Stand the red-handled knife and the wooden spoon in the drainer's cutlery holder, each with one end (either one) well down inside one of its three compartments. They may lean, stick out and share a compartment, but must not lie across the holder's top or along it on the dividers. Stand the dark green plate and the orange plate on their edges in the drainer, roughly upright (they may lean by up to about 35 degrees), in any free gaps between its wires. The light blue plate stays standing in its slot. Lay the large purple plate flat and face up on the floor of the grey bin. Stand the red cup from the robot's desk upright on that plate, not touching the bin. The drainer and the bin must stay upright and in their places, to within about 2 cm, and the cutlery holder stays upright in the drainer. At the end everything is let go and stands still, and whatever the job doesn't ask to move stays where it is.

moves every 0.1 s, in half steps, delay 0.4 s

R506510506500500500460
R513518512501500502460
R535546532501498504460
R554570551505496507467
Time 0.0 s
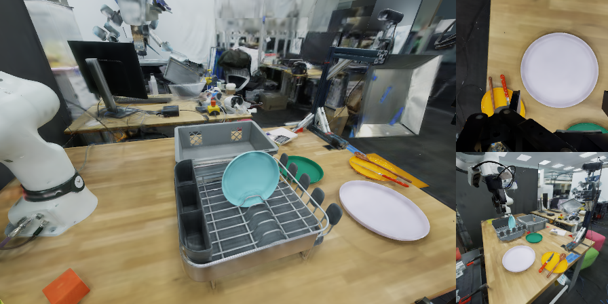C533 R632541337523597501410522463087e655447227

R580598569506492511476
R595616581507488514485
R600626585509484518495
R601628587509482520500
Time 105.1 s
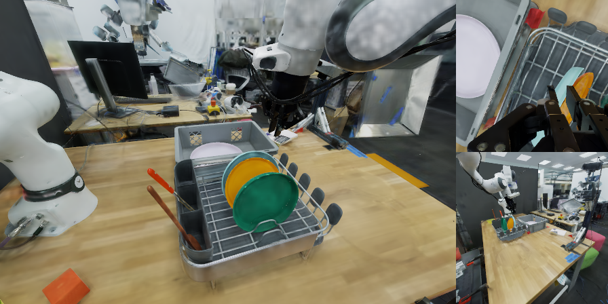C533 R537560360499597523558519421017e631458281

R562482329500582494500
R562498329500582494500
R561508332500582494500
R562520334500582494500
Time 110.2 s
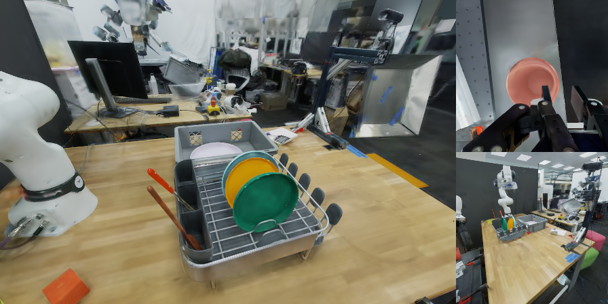C533 R577593234525592470404521484029e640447232

R499562479489504498500
R496550478489504498500
R497540480489506498500
R498526484489506498500
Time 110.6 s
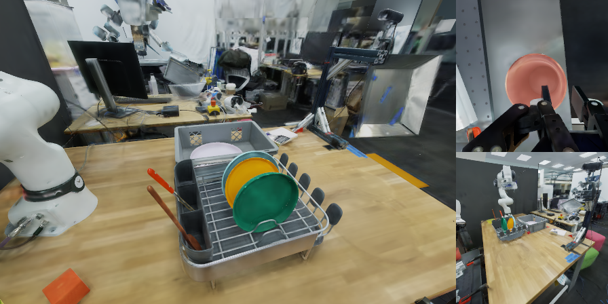C533 R580601234525593475404521483029e636447239

R498516488490504497500
R497510491493504498500
R495506493495504498500
R495506493495504498500
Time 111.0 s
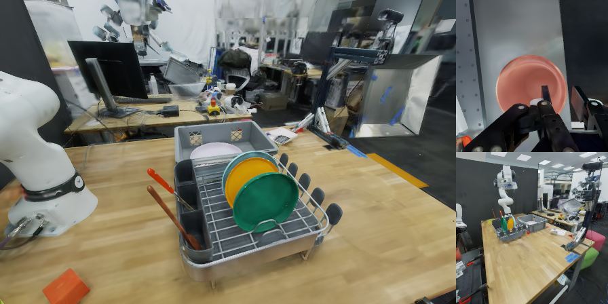C533 R580608232525593473404521483029e629449251

R495506493495502498500
R495504493495502498500
R495504493
R498502494
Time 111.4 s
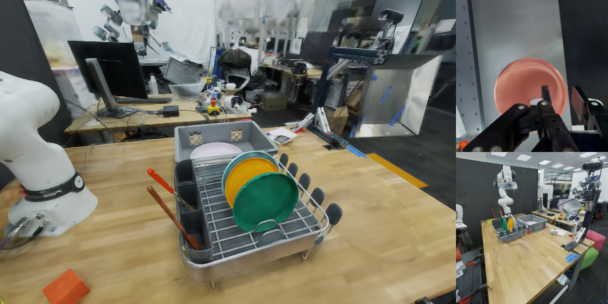C533 R580609232525593472404521484029e627450254

hold
hold
hold
hold
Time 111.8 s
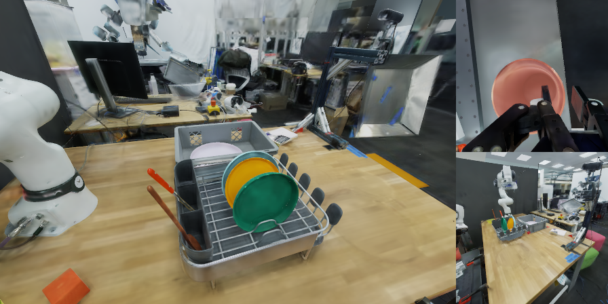C533 R579609231526592470404522484029e626450256

R501498504
R501498504
R502498506
R502498506
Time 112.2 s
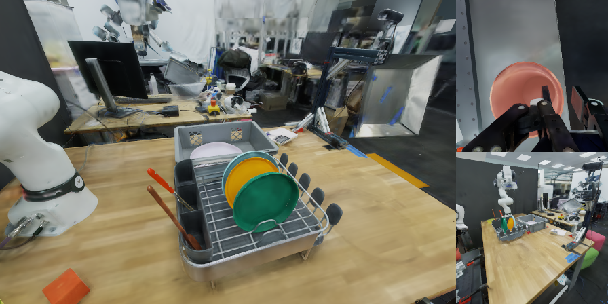C533 R579610231526591469404522484029e625451257

R501498504
R501498504
R501498504
R501498504
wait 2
R504500499
R504500499
R504500499
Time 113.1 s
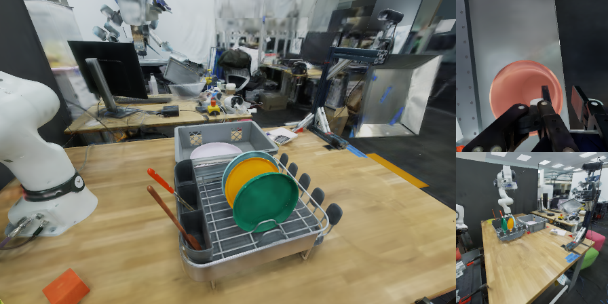C533 R579609231526592469404522484029e626451256

R504500499500500500470
R504500499500500500470
R504500499500500500474
R502500499500500500483
R502500499500500500492
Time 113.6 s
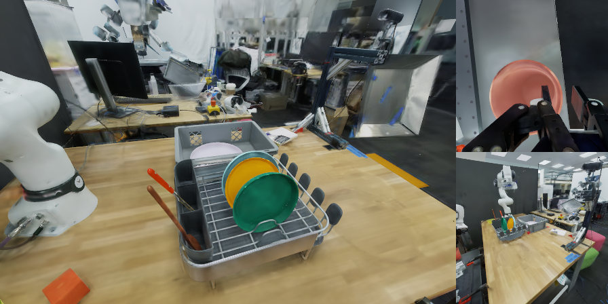C533 R579609231526592470404522484028e626451256

R502500499500500500494
R500500500500500500495
R500500500500500500495
hold
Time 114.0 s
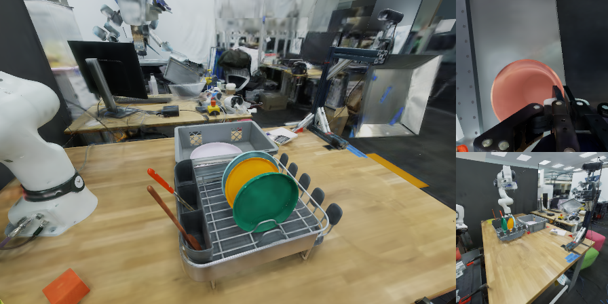C533 R579609231526592470404522484005e626451256

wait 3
R500490500
R500480500
R497458503
R491442512
R466428561
R440422606501496504495
R441414644499484504495
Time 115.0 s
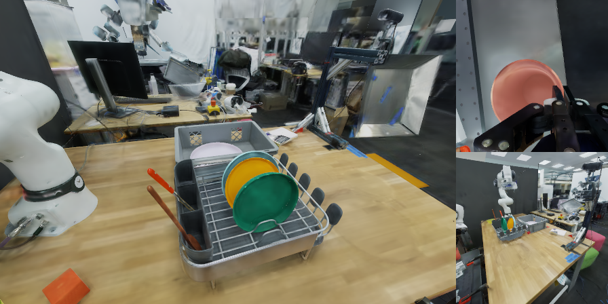C533 R580608231526591469404523485005e627450254

R453410665495474504495
R476408672494462502495
R493408672494452502495
R507408669494444500495
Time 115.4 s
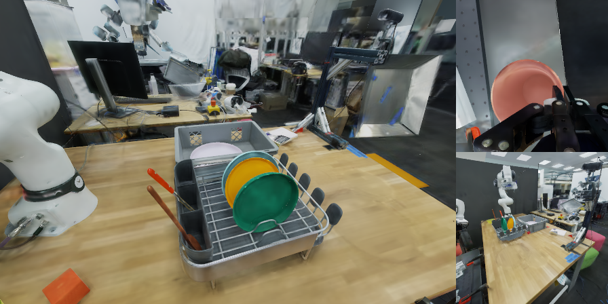C533 R577599238527592472404523484005e634447244

R515406667496440499495
R519406667496434501495
R522406668496432501495
R524406670496428501495
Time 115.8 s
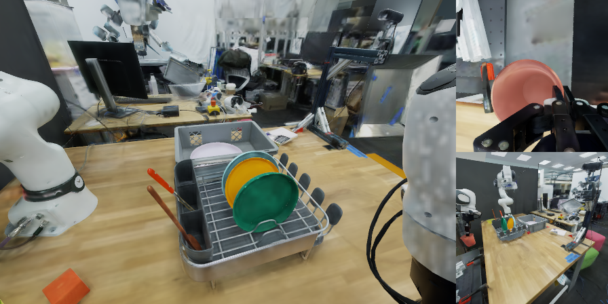C533 R574586263531592476408523467005e637447243

R525406672496426499495
R524408674496422499495
R524408674494420500495
R520410675493418498495
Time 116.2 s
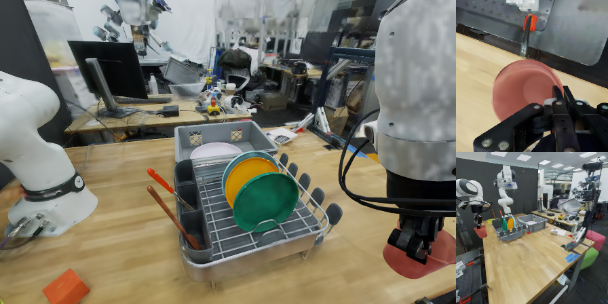C533 R577572288537592488423523440005e639446242

R518412676495418498495
R500418678495416498495
R479424679496416499495
R443438680496414499495
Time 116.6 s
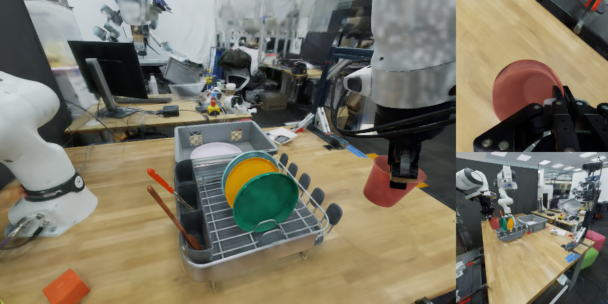C533 R581558312539592503452523415005e640446243

R413454679494414500495
R381476672492414501495
R360494667492414501495
R345512661492414501495
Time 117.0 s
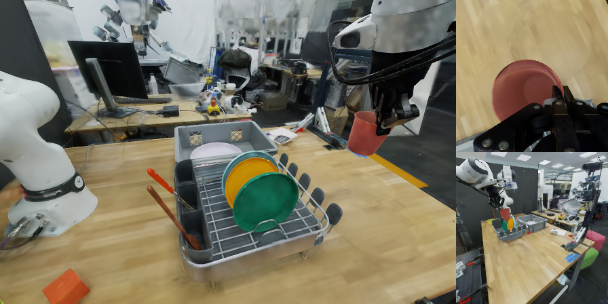C533 R582543336537591519490524403005e641446245

R334524654492416501495
R331550651492418501495
R333570651492420503495
R345602649492422503495
